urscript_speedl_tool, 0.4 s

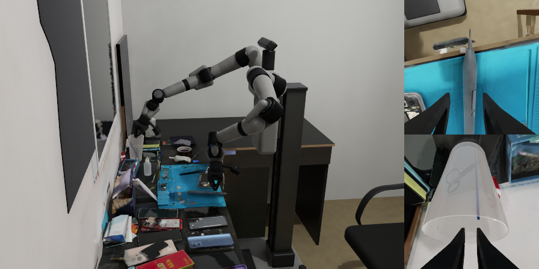R -357 722 1964, -46 88 12, -25 0 -97, 12. L 61 831 1574, 0 100 -1, -11 -1 -99, 34. Camera 872, 0 34 94, 100 0 0

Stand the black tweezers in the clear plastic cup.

speedl(in_tool([0.118, 0.073, -0.185, -0.14, 0.41, -0.50]), a=5) # right
rq_move(183) # right
speedl(in_tool([0.000, 0.000, 0.000, 0.00, 0.00, 0.00]), a=5) # left
rq_move(155) # left
